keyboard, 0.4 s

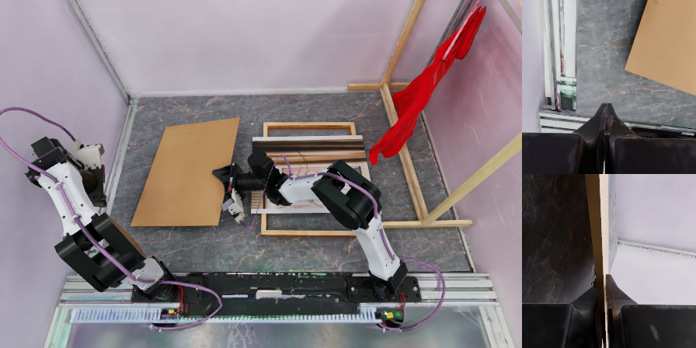R -169 866 496, -96 27 9, -27 -96 7, 3. L -466 793 373, -5 95 30, 99 2 12, 0. Camera 952, -3 87 50, 100 3 0

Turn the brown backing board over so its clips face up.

R> d37 r51 i1 q2 j4 x3 L> a3 r4 s1 i1
